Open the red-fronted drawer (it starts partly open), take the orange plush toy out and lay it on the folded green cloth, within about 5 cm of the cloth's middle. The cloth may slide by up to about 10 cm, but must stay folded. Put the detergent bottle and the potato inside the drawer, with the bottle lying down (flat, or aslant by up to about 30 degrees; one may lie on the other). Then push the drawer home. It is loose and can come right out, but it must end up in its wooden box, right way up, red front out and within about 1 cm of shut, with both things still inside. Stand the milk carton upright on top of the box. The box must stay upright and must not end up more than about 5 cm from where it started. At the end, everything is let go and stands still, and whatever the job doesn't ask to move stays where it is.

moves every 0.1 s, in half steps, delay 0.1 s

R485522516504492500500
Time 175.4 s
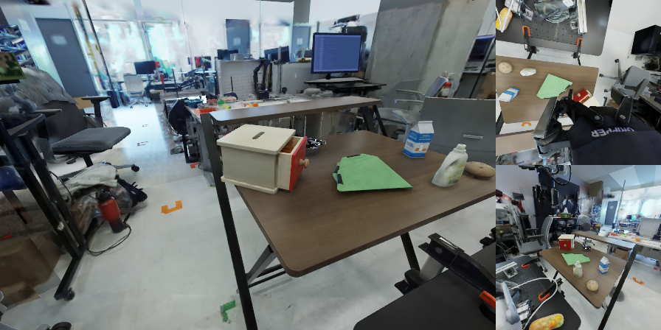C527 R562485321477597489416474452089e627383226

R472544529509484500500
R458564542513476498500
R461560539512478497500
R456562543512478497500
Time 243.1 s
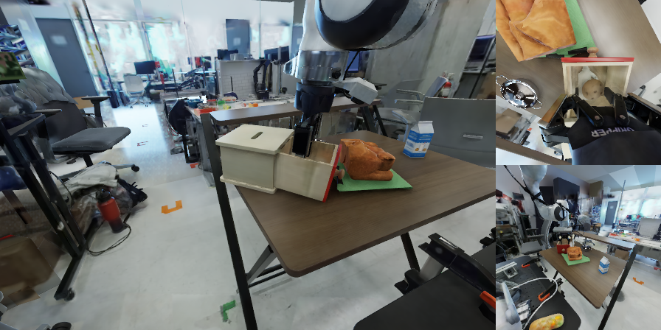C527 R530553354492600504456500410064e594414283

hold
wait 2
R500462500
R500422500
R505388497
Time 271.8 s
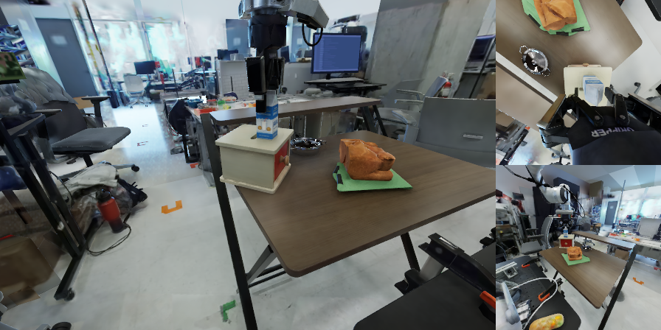C527 R510524363500600500458500409066e591417284

hold
hold
hold
R497464499
R497428499
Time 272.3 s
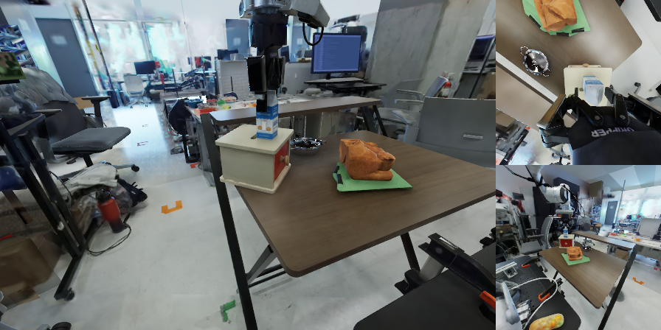C527 R511524363500600500458500409066e592416283

R504398494
R509382487
R527384467
R545392445
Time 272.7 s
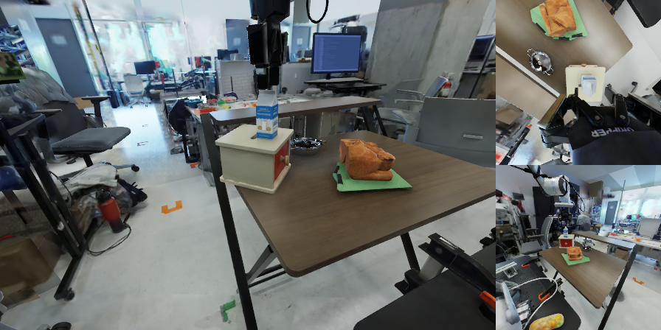C527 R512508361500600500457500409066e595410279

R540432454
R531464468
R516492483
R506506493
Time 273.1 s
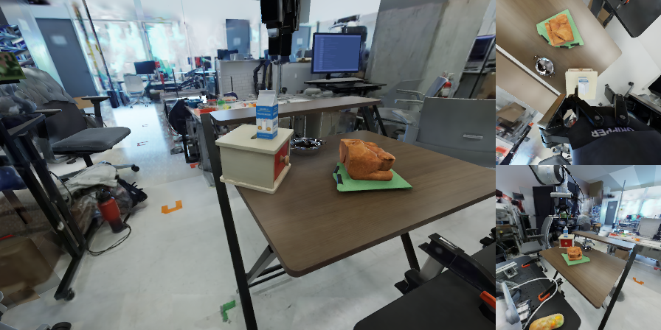C527 R517498355500600500458500409066e599402273

R499510498
R496506502
R494502505
R492500506
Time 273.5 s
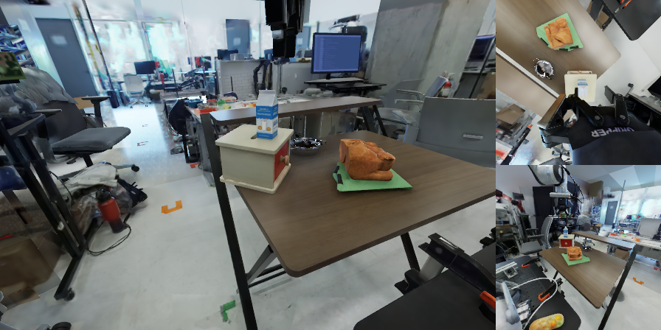C527 R518499355501600499457500409066e599402272

R492500506
R494500505
R495500503
R496502502
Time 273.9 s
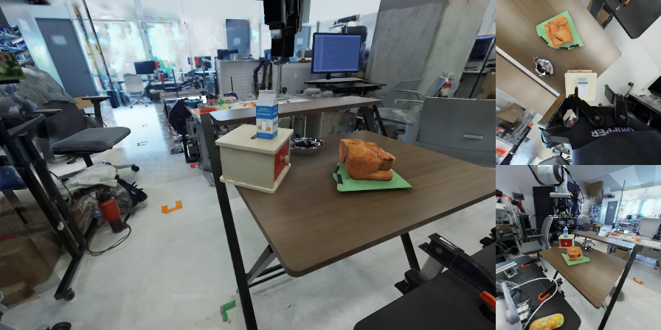C527 R517499355500600500458500409066e599402272

hold
hold
hold
hold
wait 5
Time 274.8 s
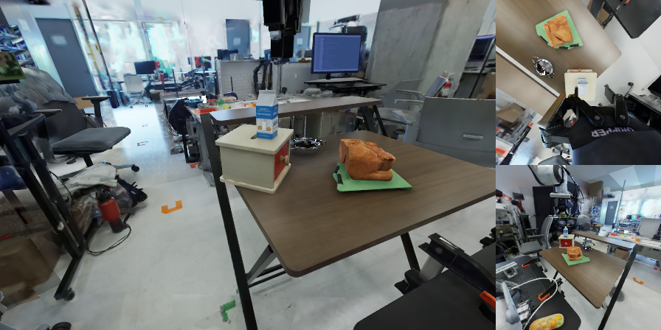C527 R517499355500600500458500409066e599402273

hold
hold
hold
hold
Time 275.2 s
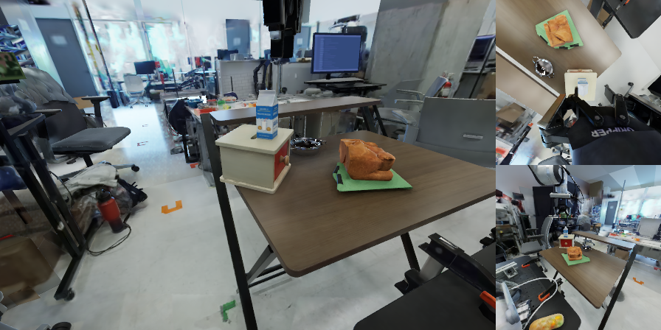C527 R517499355500600500458500409066e599402273

done
